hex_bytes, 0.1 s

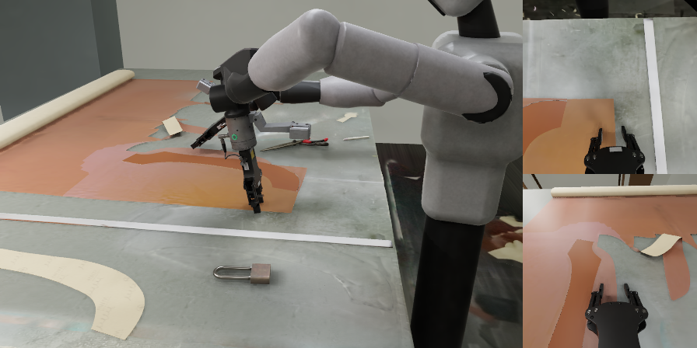R -200 495 1452, -76 63 16, 20 0 98, 49. L -12 502 1034, 19 98 -4, -18 -1 -98, 46. Camera 522, 0 39 92, 100 1 0

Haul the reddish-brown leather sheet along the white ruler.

7EB7FF81680080080052F8007F77FB8008008005A1
